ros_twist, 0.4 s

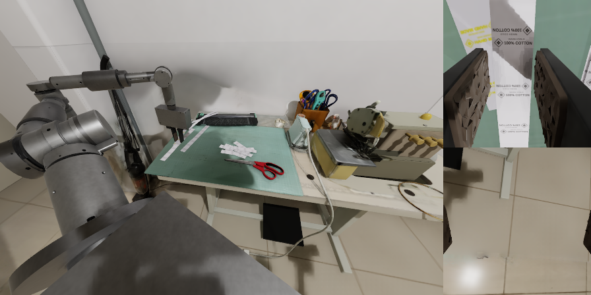R 446 -448 -87, 57 0 -82, 47 -82 32, 78. L 427 550 26, -1 1 -100, 26 -96 -1, 24. Base. Head 35 39. Camera 70 33 436, 64 46 -62, 57 -82 -1

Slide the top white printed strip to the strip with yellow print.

right_twist: {linear: {x: 0.000, y: 0.000, z: 0.000}, angular: {x: 0.00, y: 0.00, z: 0.00}}
right_gripper: {position: 0.078}
left_twist: {linear: {x: 0.000, y: 0.000, z: 0.013}, angular: {x: 0.00, y: 0.00, z: 0.00}}
left_gripper: {position: 0.028}
cmd_vel: {linear: {x: 0.000, y: 0.000}, angular: {z: 0.000}}
head: {pan: 0.00, tilt: 0.00}
